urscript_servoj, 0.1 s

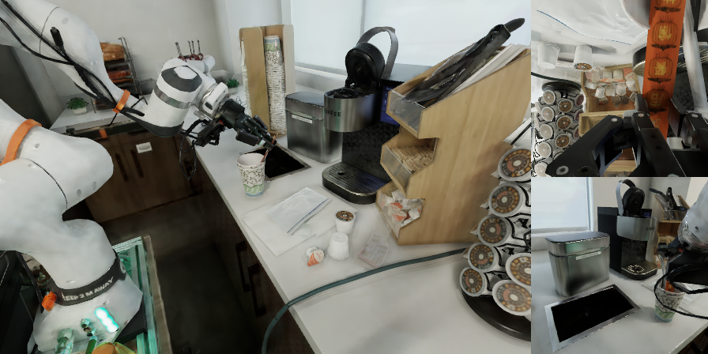R joints -47 -41 76 -149 -24 153 95, 492 115 182, 57 -55 -61, 70 71 1, 25. Camera 189 -540 487, 34 80 -49, 90 -44 -9
servoj([-0.8263, -0.7203, 1.3178, -2.5998, -0.4165, 2.6668, 1.6546])
rq_move(183)

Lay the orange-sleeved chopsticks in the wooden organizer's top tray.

servoj([-0.6892, -0.7079, 1.1579, -2.5643, -0.4038, 2.5555, 1.5586])
rq_move(255)
